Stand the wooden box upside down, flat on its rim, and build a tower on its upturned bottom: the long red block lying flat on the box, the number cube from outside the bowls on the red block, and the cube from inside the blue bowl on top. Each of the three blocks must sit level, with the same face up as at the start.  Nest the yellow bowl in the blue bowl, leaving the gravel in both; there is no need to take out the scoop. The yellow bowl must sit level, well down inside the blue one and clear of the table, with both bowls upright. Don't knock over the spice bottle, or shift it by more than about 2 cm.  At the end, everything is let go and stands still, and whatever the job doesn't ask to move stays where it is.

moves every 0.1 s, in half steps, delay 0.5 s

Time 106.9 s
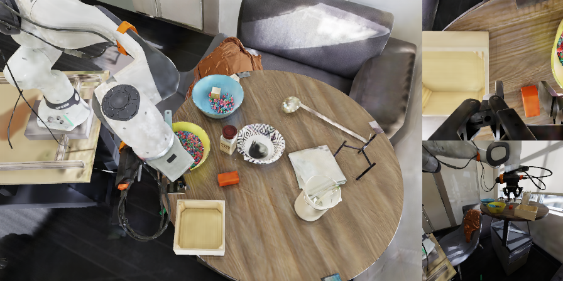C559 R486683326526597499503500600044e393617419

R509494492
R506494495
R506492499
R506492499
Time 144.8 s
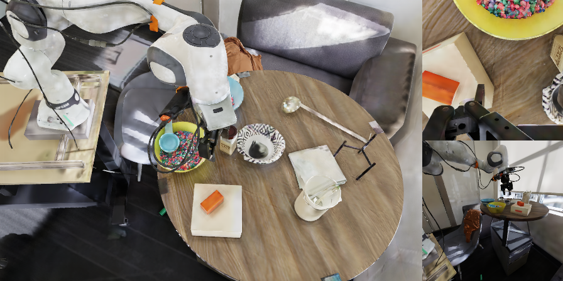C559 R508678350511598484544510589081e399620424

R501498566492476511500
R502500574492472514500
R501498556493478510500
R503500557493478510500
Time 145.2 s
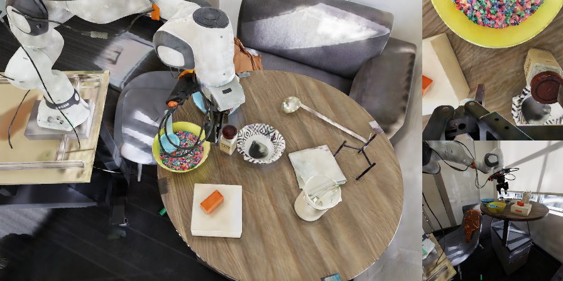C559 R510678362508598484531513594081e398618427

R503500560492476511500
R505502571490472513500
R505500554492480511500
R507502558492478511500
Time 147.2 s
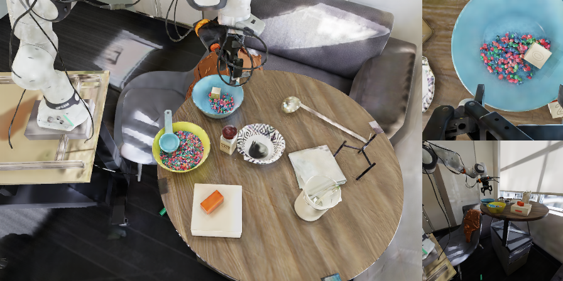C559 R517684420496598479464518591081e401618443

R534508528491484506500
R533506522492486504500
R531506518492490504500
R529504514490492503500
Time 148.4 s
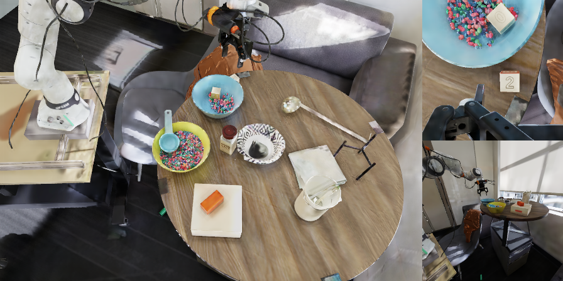C559 R521688440492596474440516579081e408624449

R520500490491502498500
R520500490491502498500
R518500489492502497500
R516500492494502498500
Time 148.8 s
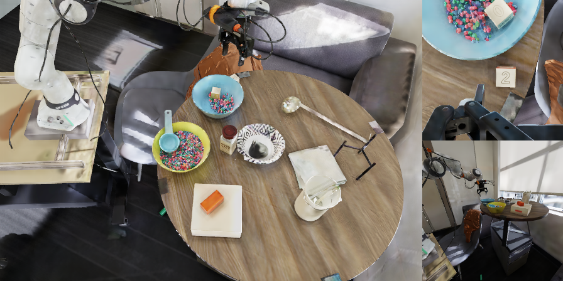C559 R522688442492596474438515577081e409625450

R512500494
R508498496
R504498498
hold
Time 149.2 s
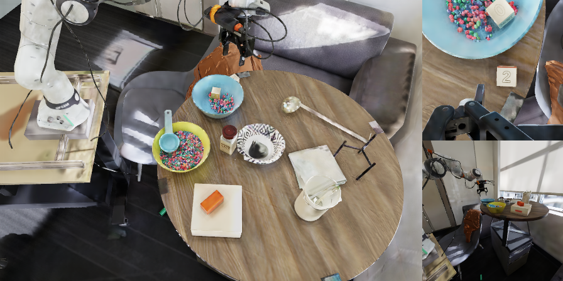C559 R523688441492596472437517576081e410626450

hold
hold
hold
hold
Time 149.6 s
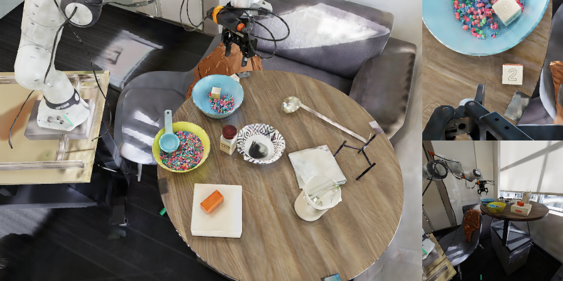C559 R525689441492595471438518576081e411628451

hold
hold
hold
hold
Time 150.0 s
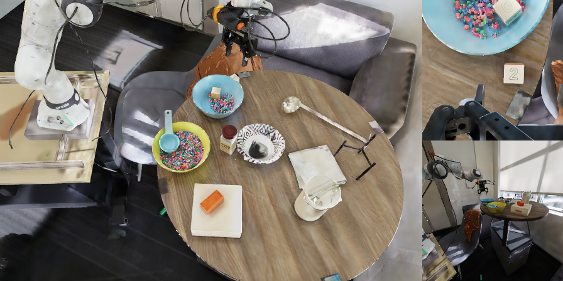C559 R525688440492595470438519576081e412628451

hold
R494528495501502508474
R493552490502504514474
R495570486504506518477
R503560490505504514487
R510554493506504509500
R512542497506502505500
R511536498506500502500
R510530500506500502500
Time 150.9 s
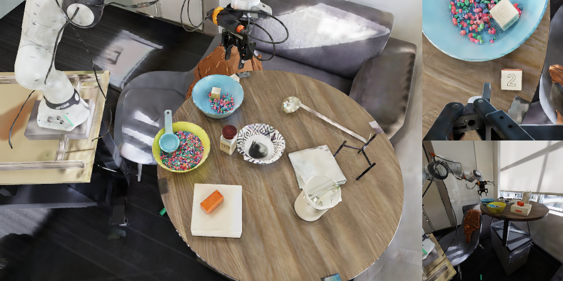C559 R522693439486594470438516577059e413630451

R512526501507500500500
R512526501507500500500
R513526500506500499500
R513526500506500499500
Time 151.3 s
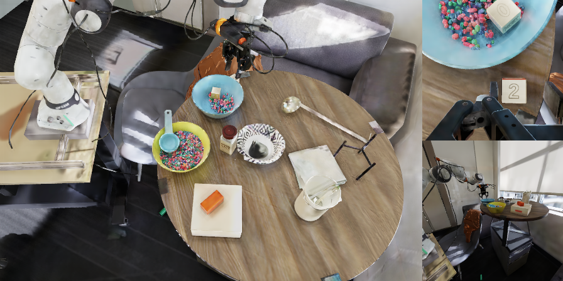C559 R522701437481593470439513578055e416634451

R516526499506500499500
R516522499507500498500
R516516502507500498500
R518510503506500495500
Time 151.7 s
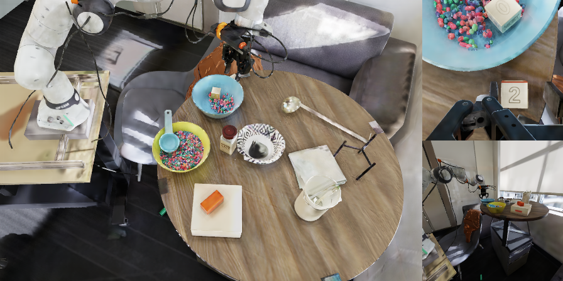C559 R522704437480593470439512578055e417635451

R518506503506498495500
R518506503506498495500
R516506505506498495500
R513506502505500496500
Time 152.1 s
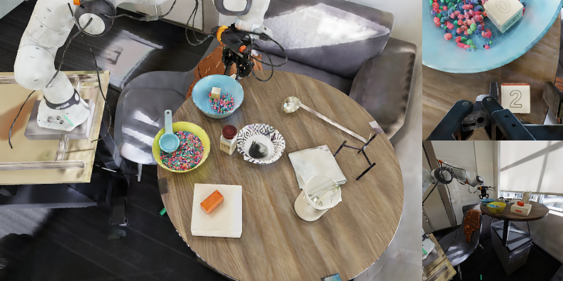C559 R521706436478593470439511579055e418636451

R509506502
R507504500
R504502501
hold
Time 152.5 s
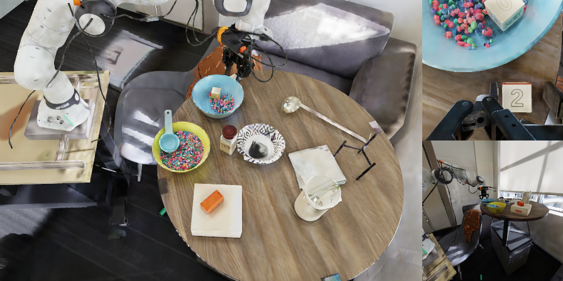C559 R522706437479593471439511579055e418636450

hold
hold
hold
hold
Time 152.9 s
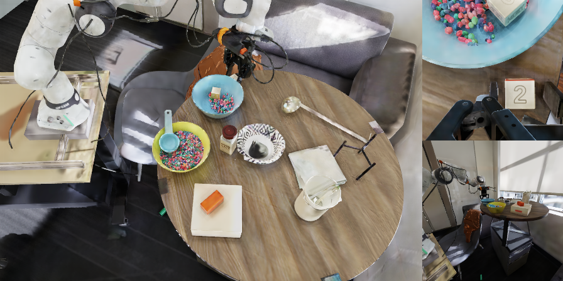C559 R523707437480594472440511579055e418636450

hold
R497500500502500501460
R497500500502500501460
R497500500500500500460
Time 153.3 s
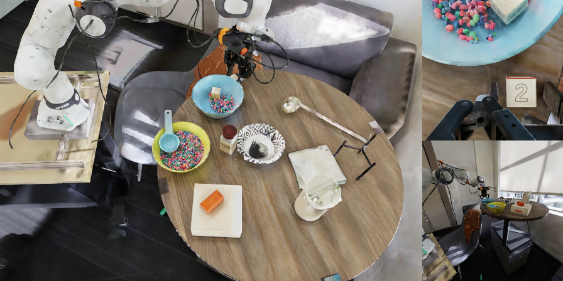C559 R524707437481594472439511579055e419637450

R497498500500500500460
R497498500500500500467
R497500500499500502469
R497488500500500500469
R498474503500500500469
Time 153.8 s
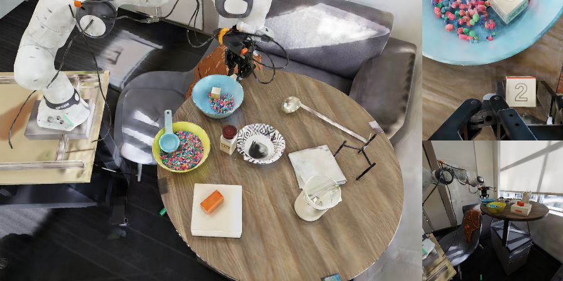C559 R524707437481594472439511579033e419637450

R497442508499498494490
R497414510500498490490
R492388497500492487490
R487372480498486486490
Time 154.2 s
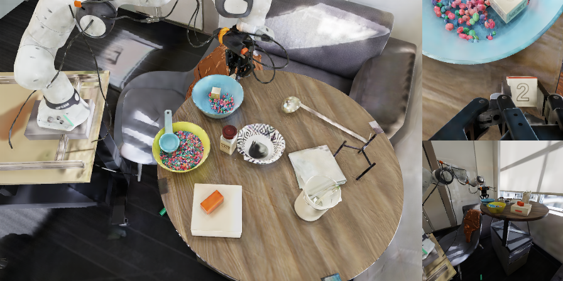C559 R524707437481594473439511579030e419637450

R480380443496478492490
R474398408494472495490
R467432390494472501490
R467458388495476504490
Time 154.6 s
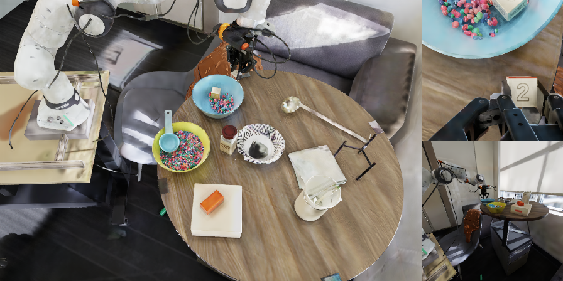C559 R526699438486595473439513578030e417634450

R470474393495478504490
R477484423494482501490
R478486426494484501490
R476484422494482501490
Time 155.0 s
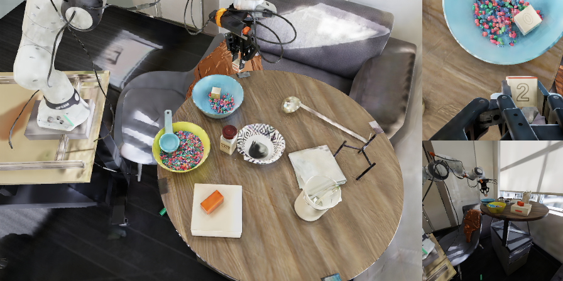C559 R525682429493596472431516570030e412628447

R474480411494482501490
R476482425493486500490
R474484421494486501490
R474486418494486501490
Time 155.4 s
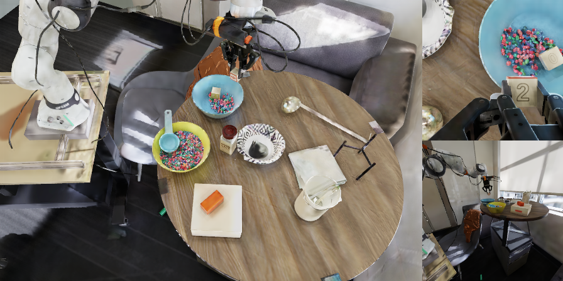C559 R523679415494596472424514564030e409624442

R473486410494484501490
R476488425494488501490
R475488424494486501490
R476486422494486501490
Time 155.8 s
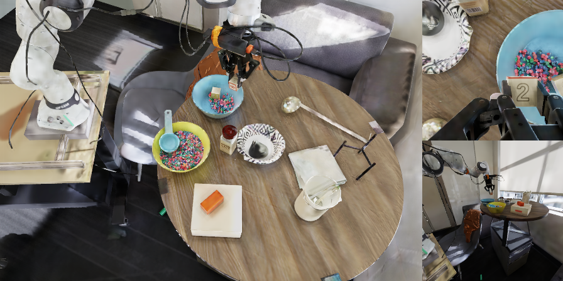C559 R521677404496596471420514558030e406623439

R474486411494484501490
R477488428496488499490
R476490425496488499490
R476490422496486499490
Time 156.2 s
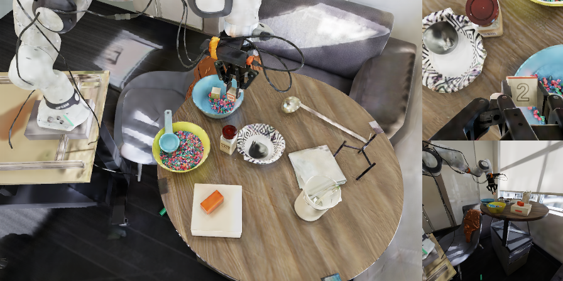C559 R519676392497595470416514553030e405622436

R475490414496484499490
R477492430497488500490
R477494428497488500490
R478494426497486500490
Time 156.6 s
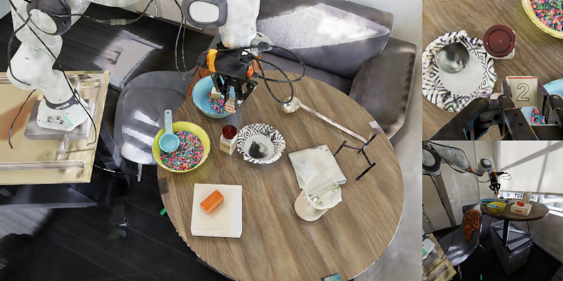C559 R517675380498595469413514548030e404621432

R479494417498484499490
R483496432498488499490
R484500431498488499490
R485502426500486500490
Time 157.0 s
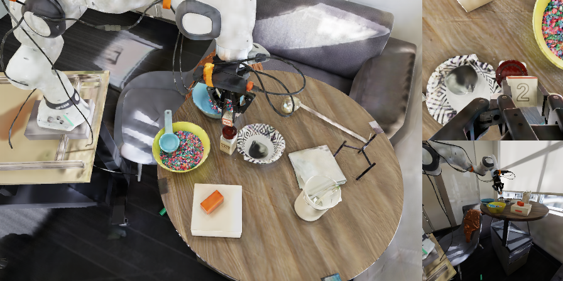C559 R514674367499595468410513542030e403621429

R488504416500484500490
R493504430498488499490
R495504424498488499490
R497504420498486499490
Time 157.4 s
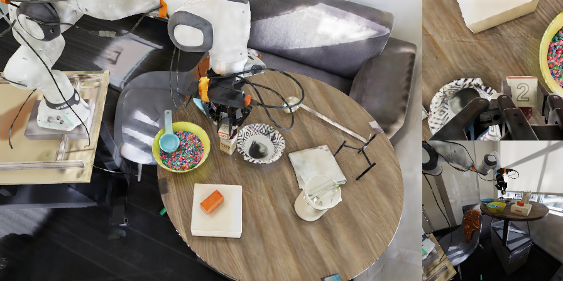C559 R511673356500594467408513536030e402621426

R496504412498482499490
R499502427498486499490
R499506422498484499490
R500508420498482499490
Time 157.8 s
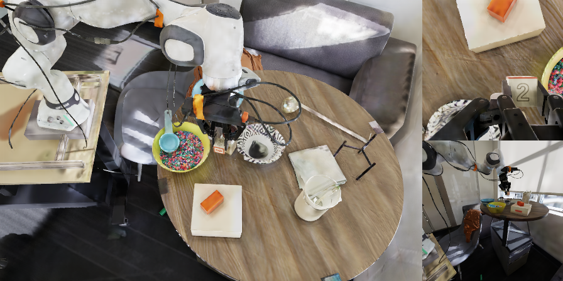C559 R508674345501595468405512530030e401622422

R499510414497480500490
R500510430497484498490
R502516437497484498490
R504518448497484498490
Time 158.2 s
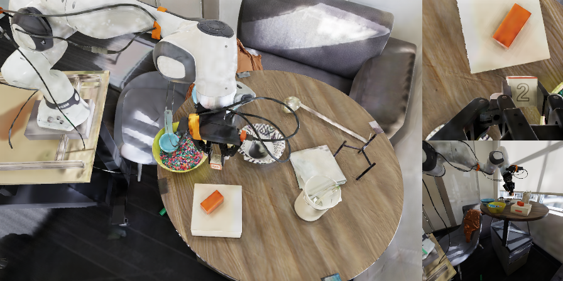C559 R505675333503595468403511523030e402624417

R506518455498486499490
R506516459498488499490
R509510472498490499490
R511512478500492497490
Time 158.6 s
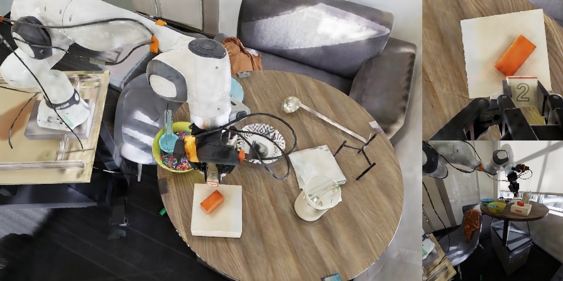C559 R503677322505595468402510515030e402627413

R511512486500494497490
R511514488498494496490
R511516488498494496490
R507516490
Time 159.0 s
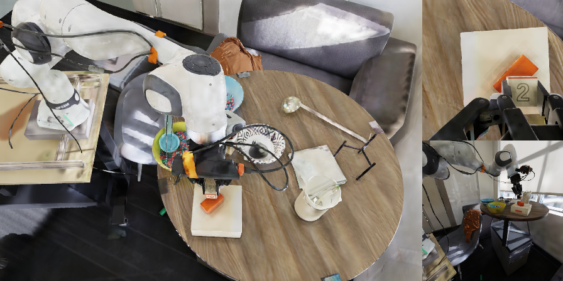C559 R502680316505594468401509509030e402629410

R505518494
R504518498
R504514501
R503508502
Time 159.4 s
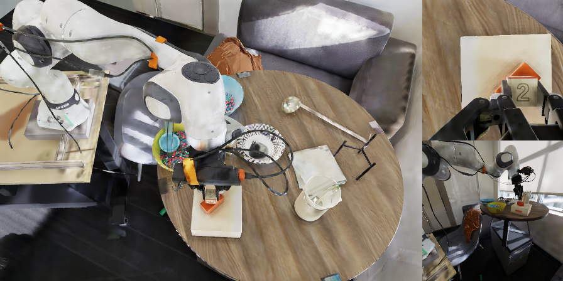C559 R502682314506594467401509507030e403630409

R503504502
R503504502
R503504502
R503504502
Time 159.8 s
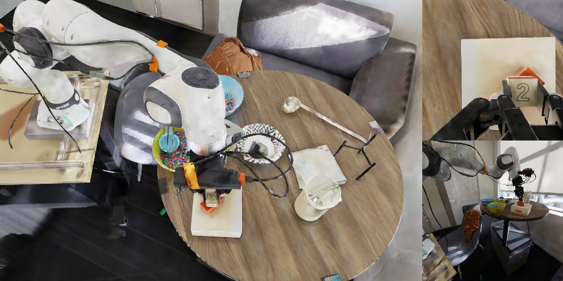C559 R502684313507594467401509506030e403630409

R500504503
R499504504
R496504505
R496504505
R496504505
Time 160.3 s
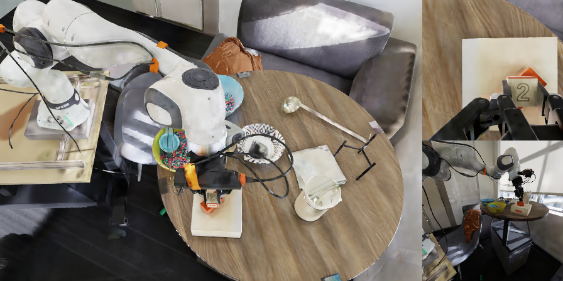C559 R503684313508594467401510506030e403630409

R496504505
R496504505
R496504505
R496504505
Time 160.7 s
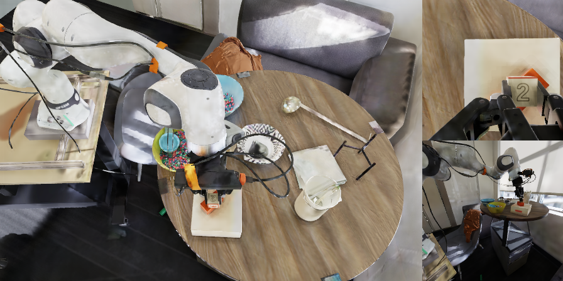C559 R503684313509594467401511505030e403630409

R498504503
R498504503
R499504502
R499504502502500501525
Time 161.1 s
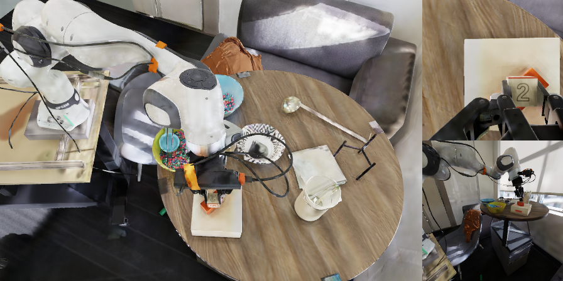C559 R503684313509594467401511505030e402630409

R499502502502500501525
R499502502502500501525
R500494497499500502518
R502472497497500500509
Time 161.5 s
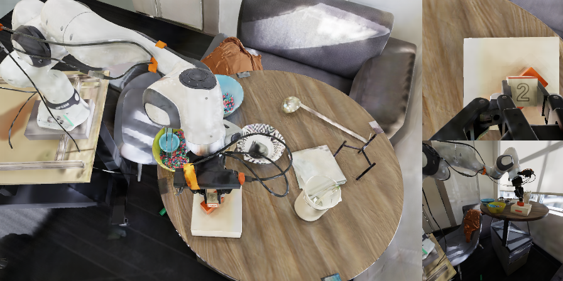C559 R503684313509594467401511505030e402629409

R501458498
R501444518501500498500
R500436537506502499500
R499440564513502500500
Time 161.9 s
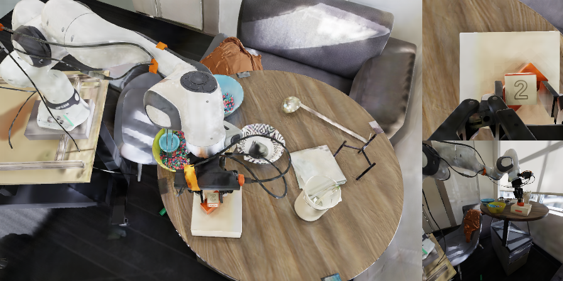C559 R502687315508595469401510505055e402629409

R499446582517502500500
R500458577517504500500
R500470580519504502500
R501482583522506501500
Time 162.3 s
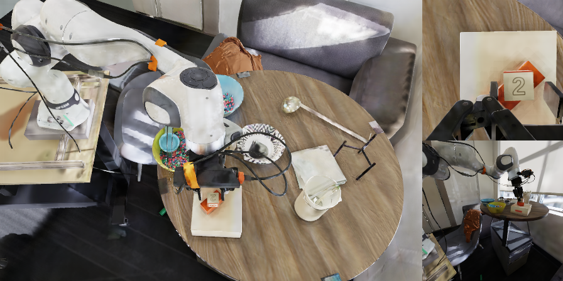C559 R502683317508595470401510506055e402628410

R500488587523508502500
R502490591524510501500
R501488593526510502500
R501488593526510502500
